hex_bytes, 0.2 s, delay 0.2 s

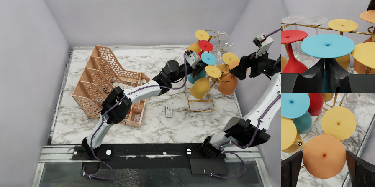R 434 595 463, -39 52 76, 88 -4 48, 76. L 311 654 529, 89 -26 37, 39 2 -92, 11. Camera 973, 0 88 48, 100 0 0

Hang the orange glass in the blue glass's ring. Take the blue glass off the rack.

7AC84C8007F98037FB98E8637D67C9800800800FFF
